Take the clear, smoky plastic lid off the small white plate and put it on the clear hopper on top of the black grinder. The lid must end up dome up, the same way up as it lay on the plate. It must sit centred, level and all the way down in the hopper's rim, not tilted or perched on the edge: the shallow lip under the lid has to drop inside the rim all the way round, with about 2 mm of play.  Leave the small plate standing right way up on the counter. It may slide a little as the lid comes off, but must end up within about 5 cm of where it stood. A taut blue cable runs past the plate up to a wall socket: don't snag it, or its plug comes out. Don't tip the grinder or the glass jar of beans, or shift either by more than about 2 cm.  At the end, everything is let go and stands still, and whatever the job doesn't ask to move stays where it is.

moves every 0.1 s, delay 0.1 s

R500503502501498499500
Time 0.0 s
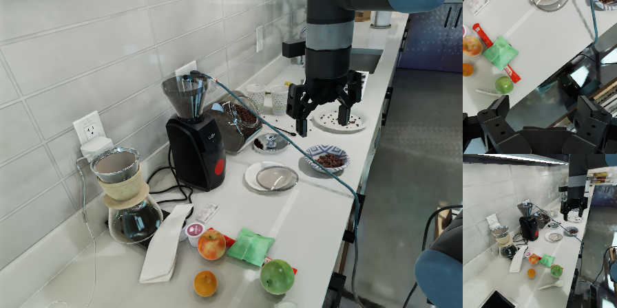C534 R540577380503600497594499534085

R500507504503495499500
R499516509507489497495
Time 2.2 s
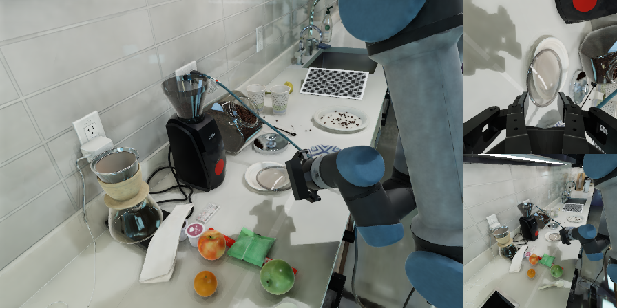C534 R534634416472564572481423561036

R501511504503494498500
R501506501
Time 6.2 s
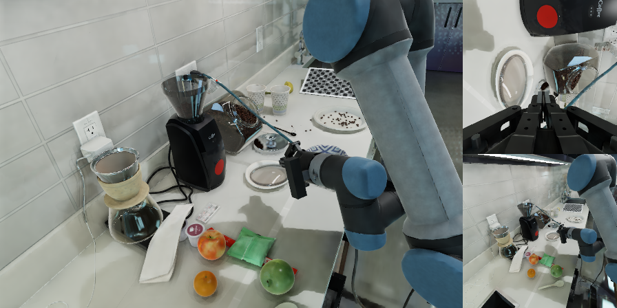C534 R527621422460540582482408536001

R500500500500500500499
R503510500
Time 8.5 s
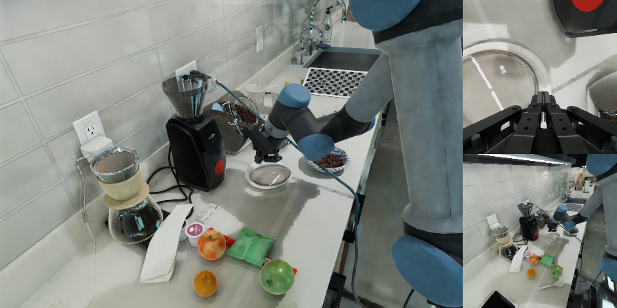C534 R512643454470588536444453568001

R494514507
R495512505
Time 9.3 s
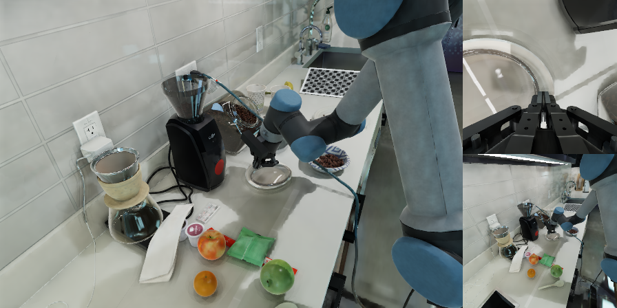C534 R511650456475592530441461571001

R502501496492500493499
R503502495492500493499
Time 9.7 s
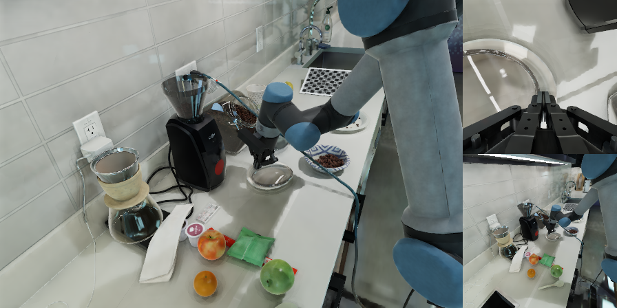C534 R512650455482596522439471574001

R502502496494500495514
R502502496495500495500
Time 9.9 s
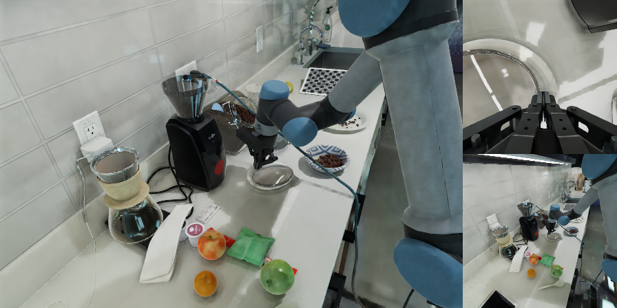C534 R512650455484597519438476575001

R501501496495499496509
R501501496496500497500
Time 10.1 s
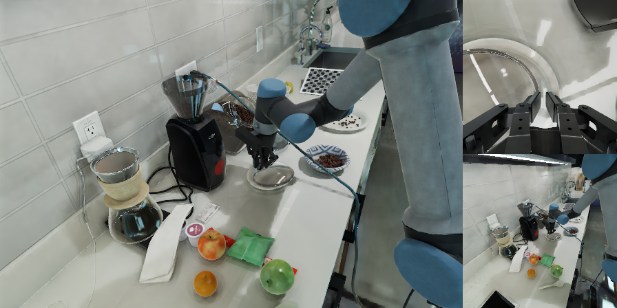C534 R512650455487598516437480575014

R501501497497500498500
R501500498498500498500
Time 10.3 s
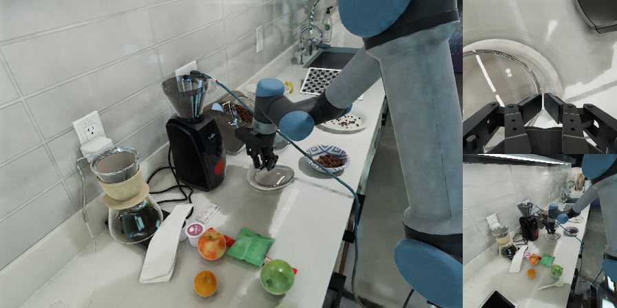C534 R513650454489599513437483576011

R500499499498500498508
R501500498498500498508
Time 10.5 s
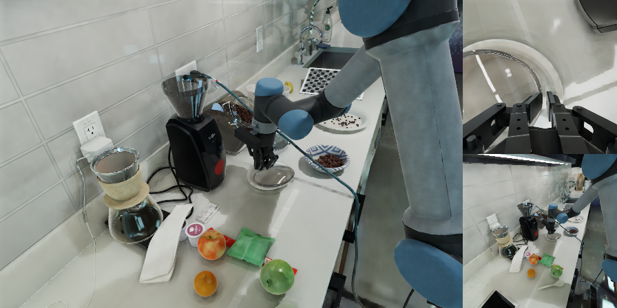C534 R513650454490599512437485576011

R501500498498500498512
R501500497498499499505
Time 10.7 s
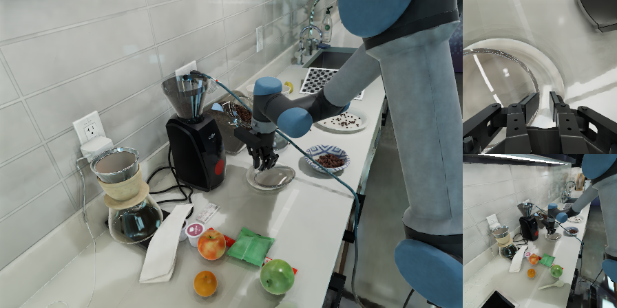C534 R513650453491599511437486576018

hold
hold
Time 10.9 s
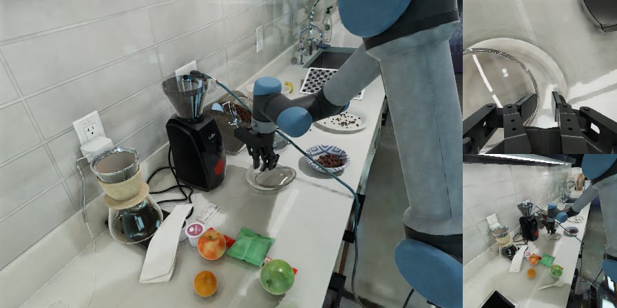C534 R514651453492599509436488576023

R499497500
R499496500
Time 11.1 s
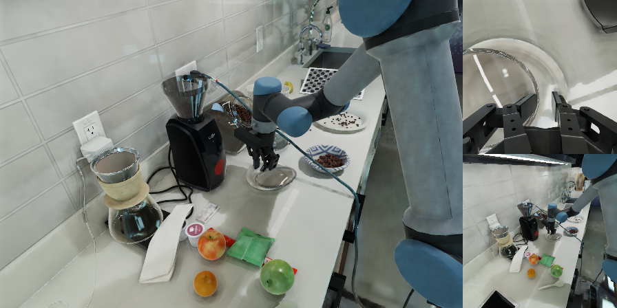C534 R514650453492599509436488576023

R500491500
R500488500
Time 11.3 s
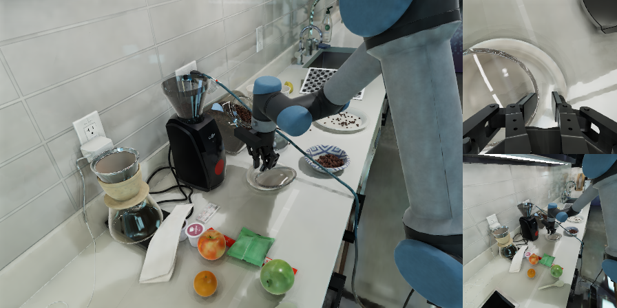C534 R514650453492599509436488576023

R502481498
R504477496
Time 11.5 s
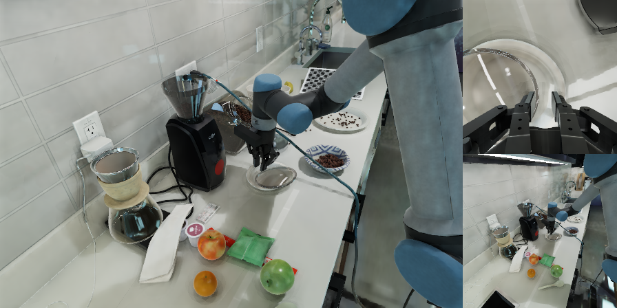C534 R514648452492599509436488576023

R507476492502501500500
R508479489503501501500
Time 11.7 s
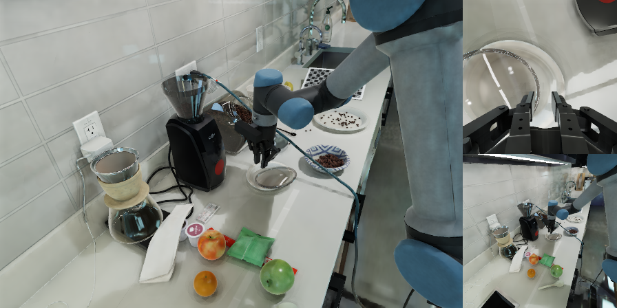C534 R515644451492599509436488576023

R513486481509503505500
R515489476514504510500
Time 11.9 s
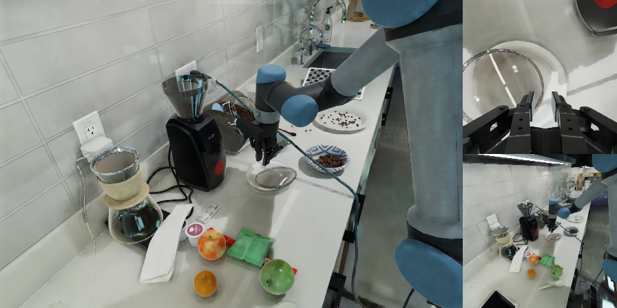C534 R516640449491599512437485576023

R519493471517505512500
R519493471517505512500
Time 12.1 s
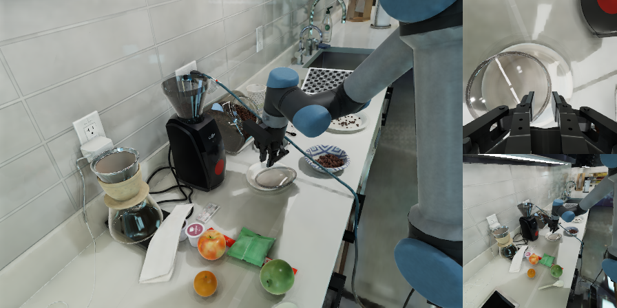C534 R519639444485597521440474576023

R520495470517505512506
R520494470518506512506
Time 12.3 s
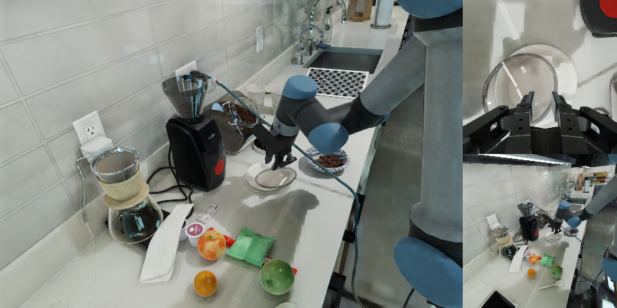C534 R523638439479592532445462574023

R520494470518506512507
R520494470518506512500
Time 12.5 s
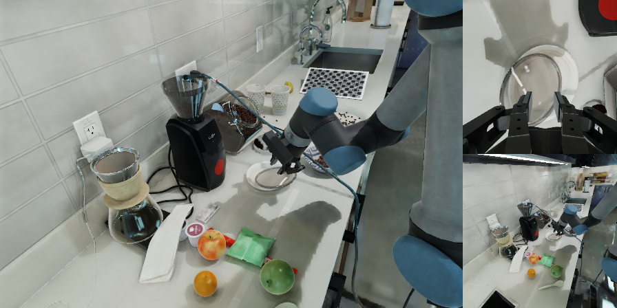C534 R526637433473586543451449571029

R519495471517505512500
R519496471516505511500
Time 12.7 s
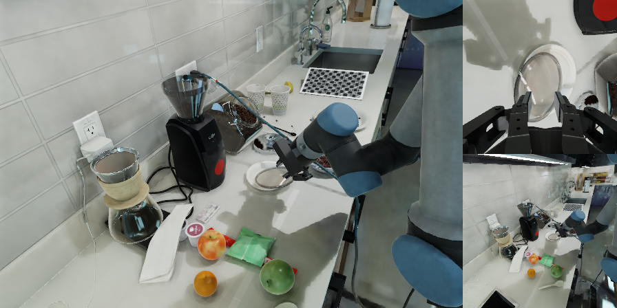C534 R530636428469578554458438566030

R516497475513504509500
R514498479511504508500
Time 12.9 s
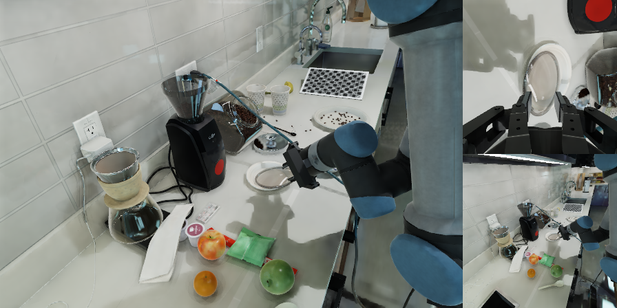C534 R533635423465570562464429560030

R509498487507502505500
R506500491505502504500
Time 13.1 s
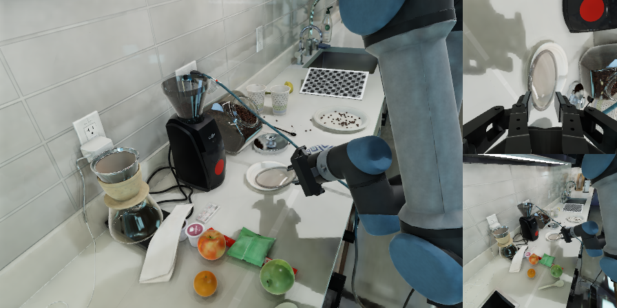C534 R536634419463563568470422555030

R503500497
R501501499
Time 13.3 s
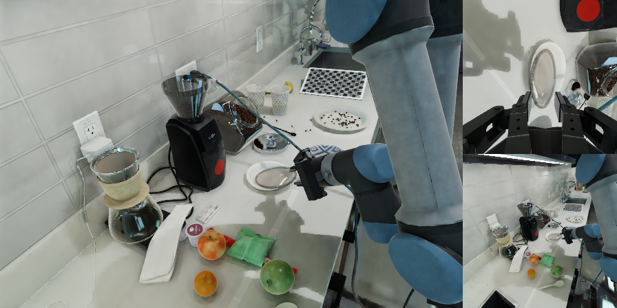C534 R536634418463561570471421554030

hold
hold
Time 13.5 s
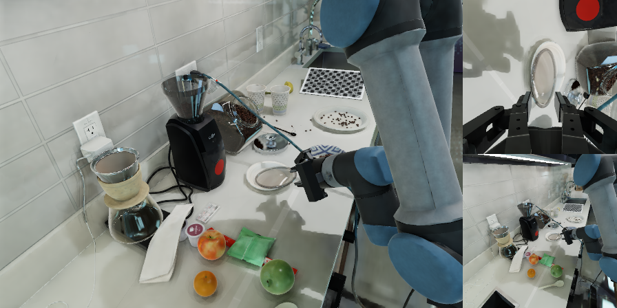C534 R536634418463561570472421554030

hold
hold
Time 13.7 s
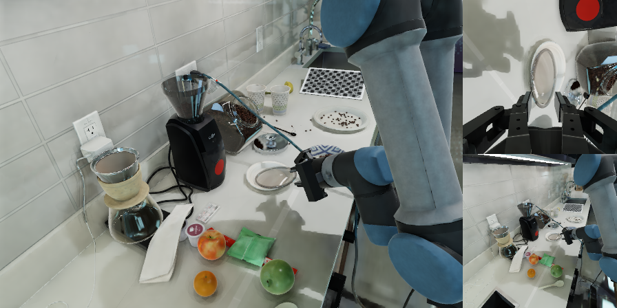C534 R536634418463561570472421554030

R499505503
R498510507
R495519513
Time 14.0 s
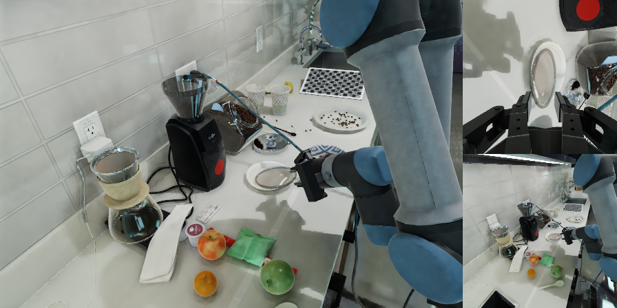C534 R536635419463561570472421554030

R493523518
R492522518
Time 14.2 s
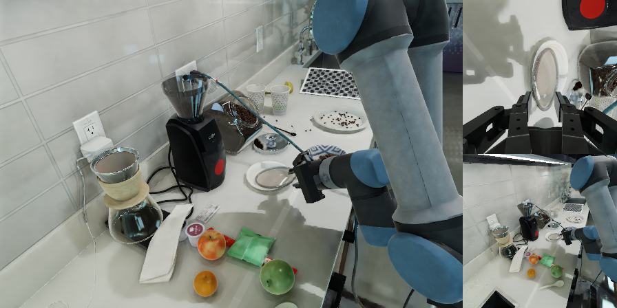C534 R535638421463561570472421554030

R493517515
R494512511
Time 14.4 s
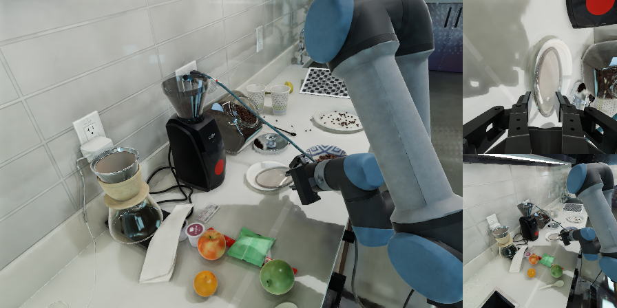C534 R533643425463561570472421554030

R495510510
R496506507
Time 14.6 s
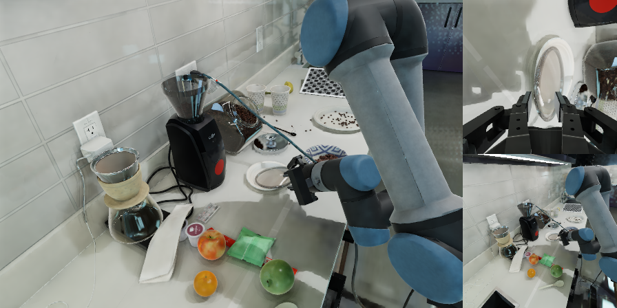C534 R533644426463561570472421554030

R498504504
R499503501
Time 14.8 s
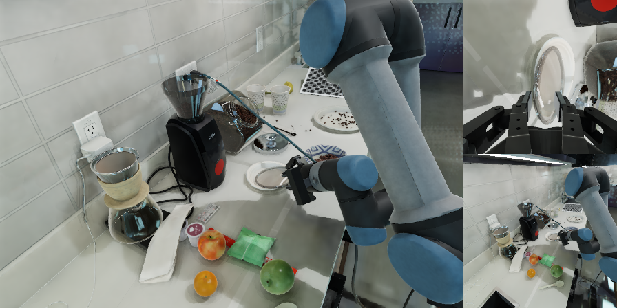C534 R532645428463561570472421554030

R499502500
R499501501500500499470
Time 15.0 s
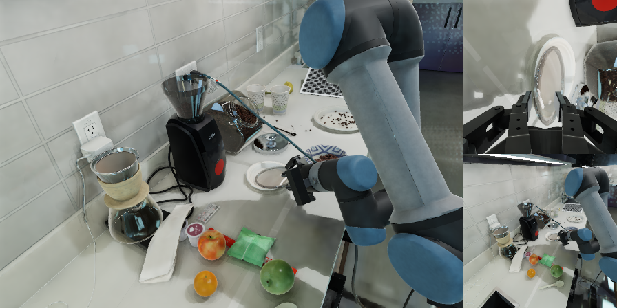C534 R532646428463561570472421554030

R500500501500500499470
R500500500500500500471
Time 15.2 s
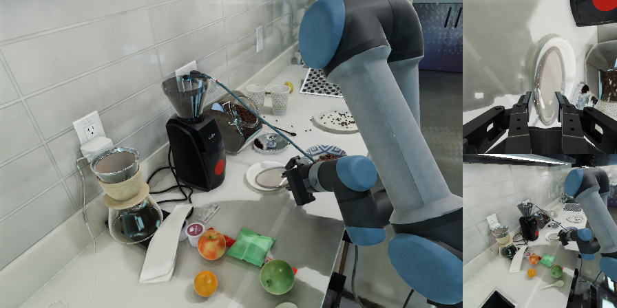C534 R532646428463561570471421554023

R500500500500500500483
R500500500500500500483
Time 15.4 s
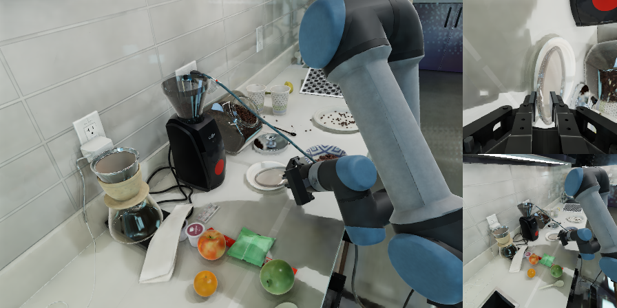C534 R532646428463561570472421554017

R500500500500500500483
hold
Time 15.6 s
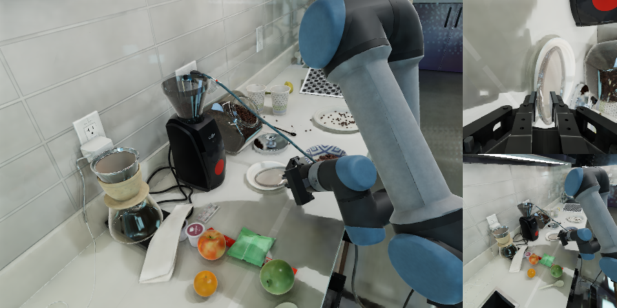C534 R532645428463561570471421554017

hold
hold
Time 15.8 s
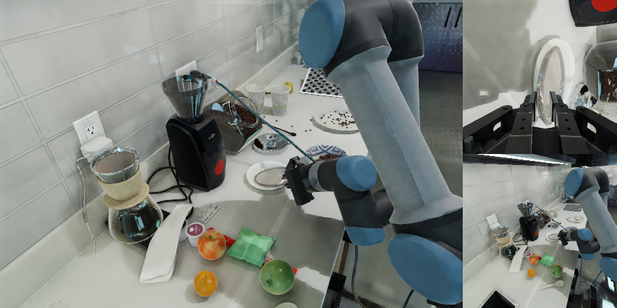C534 R532645428463561570472421554016

hold
R500497500
R500494501501500500490
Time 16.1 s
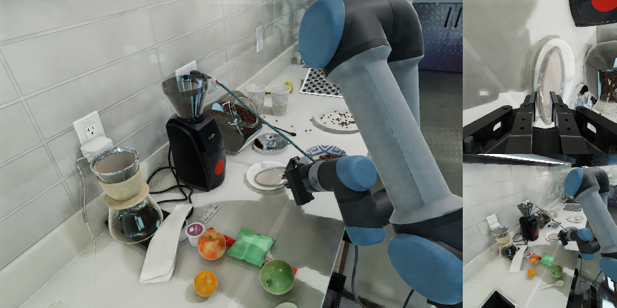C534 R532645428463561570472421554016

R500486501503500501490
R499481502505500502490
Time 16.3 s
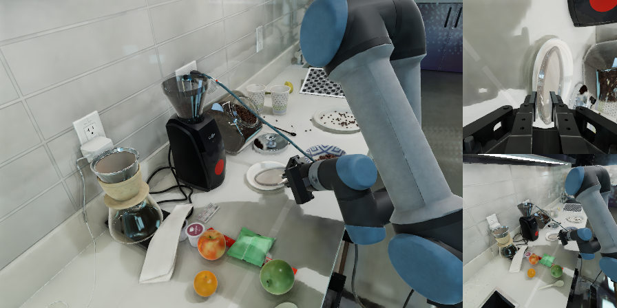C534 R532644428463560570472420553016

R497472499507500504490
R495469498508500505486
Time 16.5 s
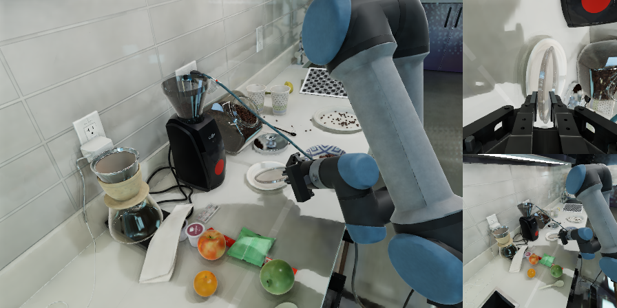C534 R532641428462558572473418551013

R492463492509499506487
R490460489510498505489
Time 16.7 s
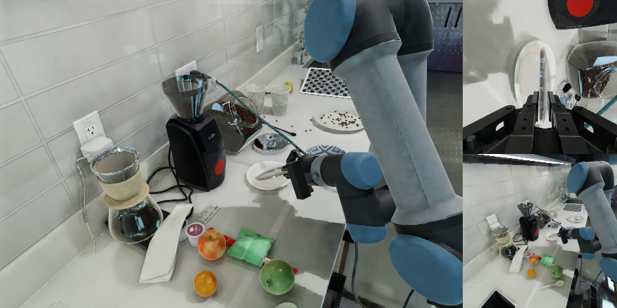C534 R530634427460552576476414546011

R488455484511497505489
R487453483511496506489
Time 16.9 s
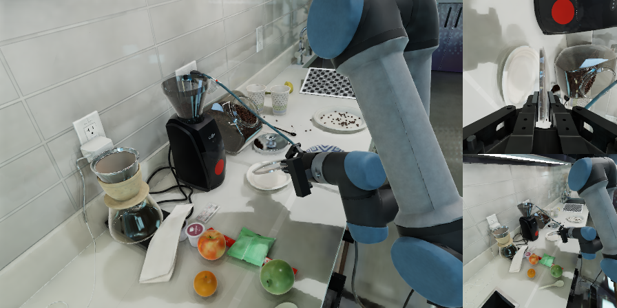C534 R529628425458547577478412541011

R485447485510495507490
R484443489510493507490
